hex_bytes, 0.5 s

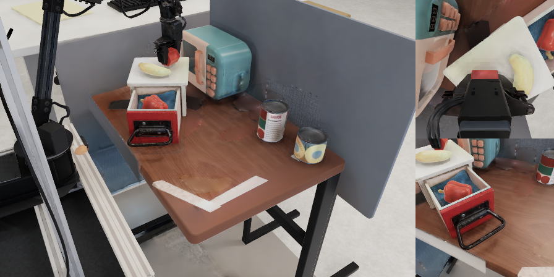R -98 384 893, -1 100 -1, -57 -1 -82, 39. Camera 510, 0 59 81, 100 -1 0

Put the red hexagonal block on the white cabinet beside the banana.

7EB7FD83E800800800FFF
